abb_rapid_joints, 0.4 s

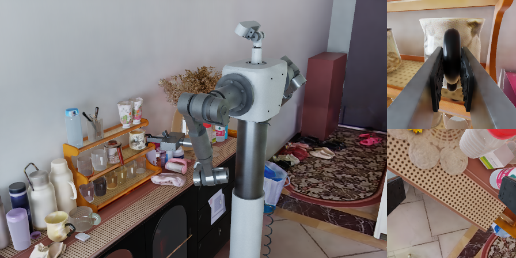R joints 134 -61 -91 -115 43 139 -19, 401 -425 215, 26 2 -96, 62 -77 15, 94. L joints -89 -113 152 -70 101 83 -89, 549 101 220, 94 34 -1, 34 -94 -1, 13. Camera -710 1446 944, 55 -76 -34, -81 -59 0
T_ROB_R: MoveAbsJ [134.2,-61.2,-90.9,-115.1,43.1,138.8,-19.0], vmax, fine, tool0;
T_ROB_R: g_MoveTo 94.0;
T_ROB_L: MoveAbsJ [-89.2,-112.8,151.6,-69.9,100.7,83.2,-89.4], vmax, fine, tool0;
T_ROB_L: g_MoveTo 13.0;

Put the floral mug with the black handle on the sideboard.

T_ROB_R: MoveAbsJ [134.1,-61.0,-90.8,-115.2,43.2,138.9,-19.1], vmax, fine, tool0;
T_ROB_L: MoveAbsJ [-89.3,-112.6,152.0,-71.2,100.9,83.1,-89.0], vmax, fine, tool0;
T_ROB_L: g_MoveTo 0.0;
